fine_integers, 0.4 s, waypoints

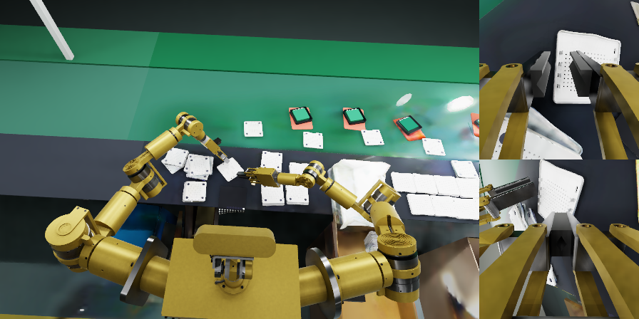R 492 2 47, 35 71 -61, -34 -51 -79, 0. L 585 87 33, 8 -42 -91, -69 -68 25, 24. Camera -155 -5 1277, 51 1 -86, 5 -100 2
49184,209,4716,-21599,5986,-2116,0,58490,8731,3297,25631,-10079,3264,2365

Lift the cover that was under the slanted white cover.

49184,209,4716,-21532,6101,-2123,2400,58221,8545,2994,25690,-10099,3253,0
